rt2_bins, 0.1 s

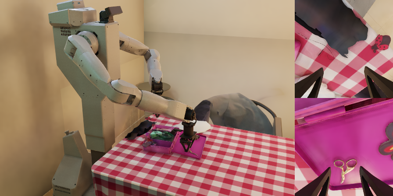R 675 -177 34, 4 -3 -100, 20 98 -3, 53. L 372 146 80, -5 1 -100, -55 83 3, 77. Camera 937 -1669 893, -31 89 -34, 95 33 0

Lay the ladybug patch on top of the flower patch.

0 125 130 137 128 129 129 99 116 138 126 128 126 124 38
